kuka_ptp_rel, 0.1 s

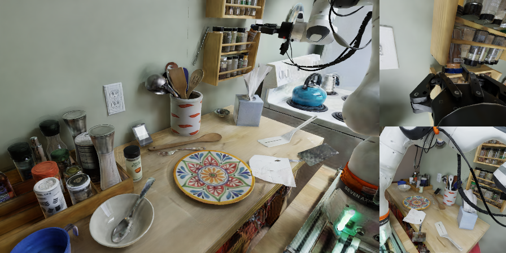R joints -35 23 -21 -95 108 95 -127, 635 -424 446, 92 38 6, -36 92 -14, 50. Camera 24 616 467, 64 -62 -46, -69 -73 3

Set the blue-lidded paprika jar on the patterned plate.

PTP_REL {A1 -0.49, A2 0.18, A3 0.41, A4 -0.85, A5 1.55, A6 -1.28, A7 -1.71}
GRIP(10.1)
